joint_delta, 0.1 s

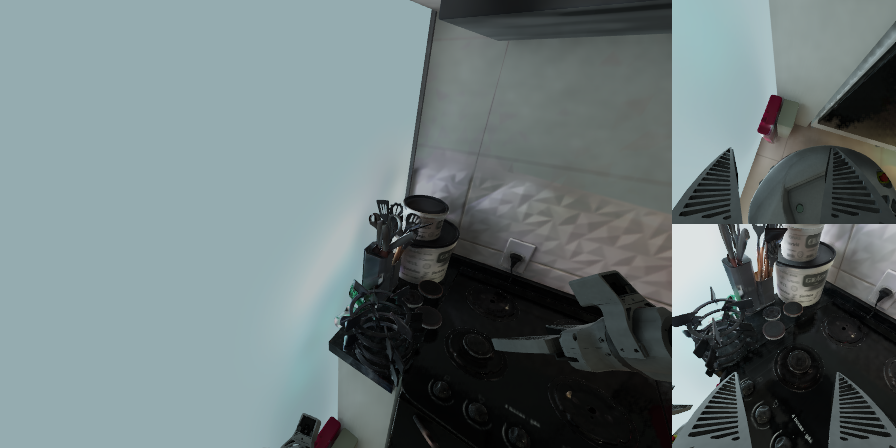R joints -97 -52 60 -143 93 -73 -17, 404 -352 222, 62 16 -77, 24 -97 0, 119. L joints 74 4 19 -107 5 58 -1, 349 80 -183, 40 -14 -90, -34 -94 0, 119. Base. Head 0 30. Camera 51 26 685, 87 0 -50, 0 -100 0

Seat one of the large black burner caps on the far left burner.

R500500500500500500500499 L500500500500500500500499 B510497509
